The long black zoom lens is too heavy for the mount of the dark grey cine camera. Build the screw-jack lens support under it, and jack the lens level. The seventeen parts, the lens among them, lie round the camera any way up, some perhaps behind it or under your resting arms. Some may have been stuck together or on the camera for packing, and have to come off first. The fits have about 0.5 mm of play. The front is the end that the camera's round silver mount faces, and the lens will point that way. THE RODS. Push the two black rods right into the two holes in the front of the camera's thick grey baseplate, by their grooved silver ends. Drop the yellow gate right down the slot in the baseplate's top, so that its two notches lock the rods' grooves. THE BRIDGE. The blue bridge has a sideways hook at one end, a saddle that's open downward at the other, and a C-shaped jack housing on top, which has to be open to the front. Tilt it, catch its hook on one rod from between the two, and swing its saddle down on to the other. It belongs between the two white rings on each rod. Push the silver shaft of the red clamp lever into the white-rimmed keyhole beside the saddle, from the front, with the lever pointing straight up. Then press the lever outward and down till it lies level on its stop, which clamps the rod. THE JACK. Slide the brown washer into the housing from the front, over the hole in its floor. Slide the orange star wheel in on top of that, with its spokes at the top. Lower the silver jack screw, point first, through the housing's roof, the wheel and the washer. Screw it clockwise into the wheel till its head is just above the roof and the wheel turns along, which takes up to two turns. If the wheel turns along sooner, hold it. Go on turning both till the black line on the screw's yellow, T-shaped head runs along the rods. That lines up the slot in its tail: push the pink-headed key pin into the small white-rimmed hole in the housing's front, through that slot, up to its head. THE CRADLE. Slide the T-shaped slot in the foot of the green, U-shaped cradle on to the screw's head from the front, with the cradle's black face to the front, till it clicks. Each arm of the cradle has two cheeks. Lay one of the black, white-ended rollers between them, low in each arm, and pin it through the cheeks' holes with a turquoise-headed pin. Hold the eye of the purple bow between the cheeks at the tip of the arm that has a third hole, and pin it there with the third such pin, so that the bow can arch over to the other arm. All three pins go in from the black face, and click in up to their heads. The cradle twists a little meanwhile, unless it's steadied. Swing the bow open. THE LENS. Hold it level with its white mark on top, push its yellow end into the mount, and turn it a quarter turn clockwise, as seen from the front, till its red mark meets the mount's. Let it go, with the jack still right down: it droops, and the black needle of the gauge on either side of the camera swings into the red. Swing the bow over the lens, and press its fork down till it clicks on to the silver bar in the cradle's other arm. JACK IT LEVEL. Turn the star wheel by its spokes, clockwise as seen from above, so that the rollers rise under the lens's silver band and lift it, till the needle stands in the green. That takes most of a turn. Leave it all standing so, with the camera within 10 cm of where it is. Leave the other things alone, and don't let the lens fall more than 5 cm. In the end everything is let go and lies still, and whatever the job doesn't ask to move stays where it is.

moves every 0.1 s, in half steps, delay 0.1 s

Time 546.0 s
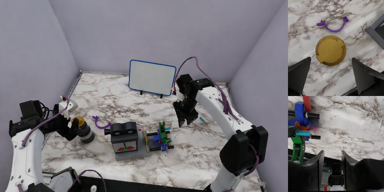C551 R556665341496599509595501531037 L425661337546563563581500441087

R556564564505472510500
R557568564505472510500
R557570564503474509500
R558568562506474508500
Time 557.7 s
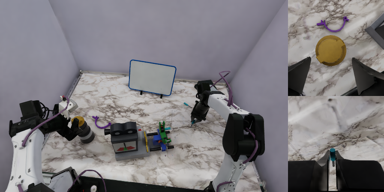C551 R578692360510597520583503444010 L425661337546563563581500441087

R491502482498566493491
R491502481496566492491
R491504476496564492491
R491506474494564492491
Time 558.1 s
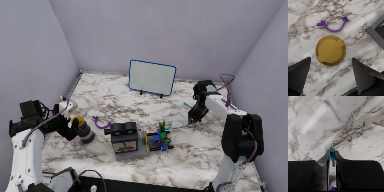C551 R574692358515597517564504423010 L425661337546563563581500441087

R494506473494566492491
R493504475494566492491
R494504473495566490491
R494506471493564489491
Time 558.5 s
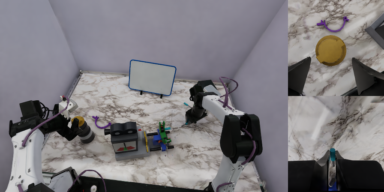C551 R571693357518598512539504408010 L425661337546563563581500441087

R497506470493560489490
R499506470493556489490
R503506471493548489490
R504506474491546489491
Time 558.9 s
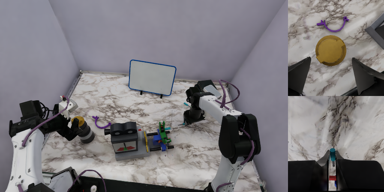C551 R567693355519598506515503401010 L425661337546563563581500441087

R504506474491544489490
R504506474491542489491
R507504477491532489490
R510504480493520489491
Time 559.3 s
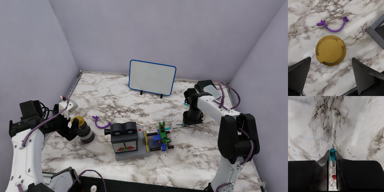C551 R566693353520598502497503400010 L425661337546563563581500441087

R514504483491512489491
R515504486493506489490
R514504483491504489491
R513504485491502489491
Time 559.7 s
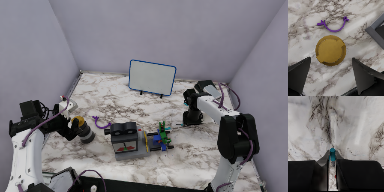C551 R566693353520598501492502400010 L425661337546563563581500441087

R512504487493500489491
R511504493494500492491
R507504498
R504504501
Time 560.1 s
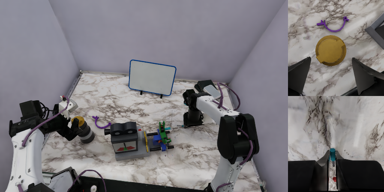C551 R567693351524597498492500400010 L425661337546563563581500441087

R501504504
R498504506
R498504506
R498504506
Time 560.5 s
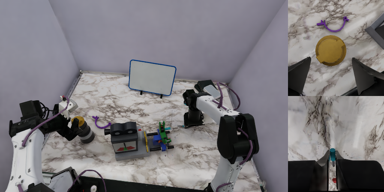C551 R568694351525597497492499400010 L425661337546563563581500441087

R497504503
hold
hold
hold
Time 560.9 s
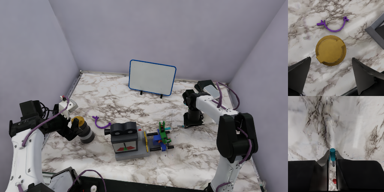C551 R568694351525597497492499400010 L425661337546563563581500441087

R497510501
R497518501
R497526501
R498532499
R499534497
R500536494
